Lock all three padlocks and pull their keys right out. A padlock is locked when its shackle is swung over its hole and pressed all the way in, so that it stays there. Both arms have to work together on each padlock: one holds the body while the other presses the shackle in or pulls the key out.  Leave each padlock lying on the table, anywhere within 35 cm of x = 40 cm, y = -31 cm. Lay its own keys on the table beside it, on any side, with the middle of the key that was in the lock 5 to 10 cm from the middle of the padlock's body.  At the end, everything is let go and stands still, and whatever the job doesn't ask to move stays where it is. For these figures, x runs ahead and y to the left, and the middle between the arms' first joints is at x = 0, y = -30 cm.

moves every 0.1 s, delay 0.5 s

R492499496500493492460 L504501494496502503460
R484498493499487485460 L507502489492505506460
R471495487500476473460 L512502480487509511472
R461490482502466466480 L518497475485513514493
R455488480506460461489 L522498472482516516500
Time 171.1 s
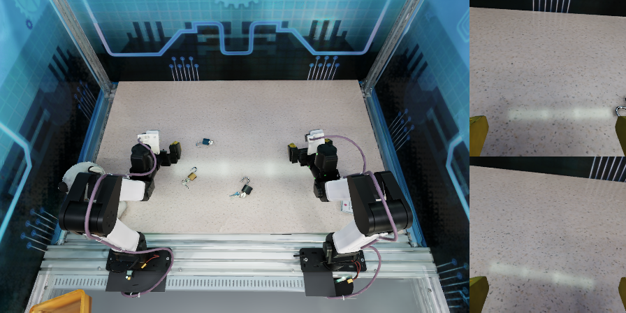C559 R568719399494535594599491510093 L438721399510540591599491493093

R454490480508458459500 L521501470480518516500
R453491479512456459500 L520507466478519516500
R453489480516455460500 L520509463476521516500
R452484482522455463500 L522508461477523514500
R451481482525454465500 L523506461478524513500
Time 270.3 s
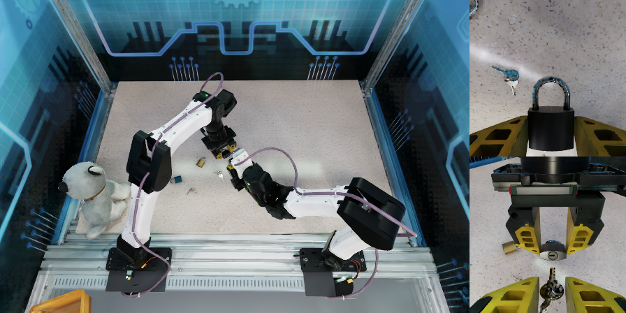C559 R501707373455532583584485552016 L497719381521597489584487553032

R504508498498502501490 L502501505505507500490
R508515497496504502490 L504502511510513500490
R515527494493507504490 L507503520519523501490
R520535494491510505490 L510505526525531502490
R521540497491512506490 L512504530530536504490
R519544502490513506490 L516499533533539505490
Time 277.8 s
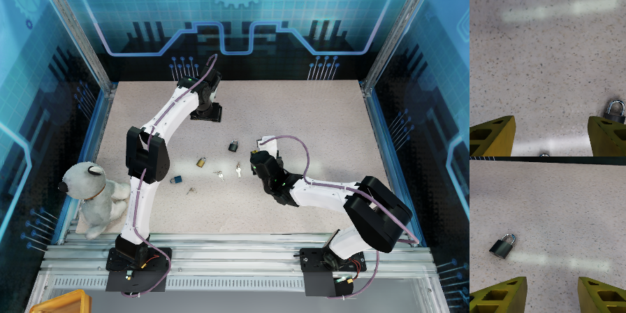C559 R527711385495544590600497507034 L479714417504595531599500487052

hold
hold
hold
hold
hold
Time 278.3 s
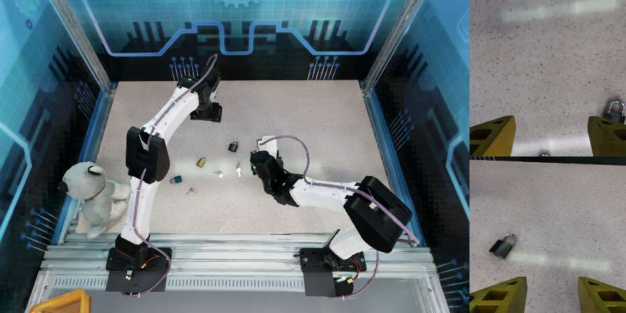C559 R527711385495544590600497507034 L479715417504595531599500487052

hold
hold
hold
hold
hold
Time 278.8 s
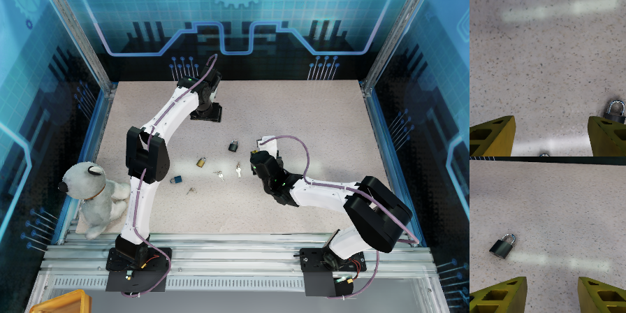C559 R527711385495544590600497507034 L479715417504595531599500487052

done
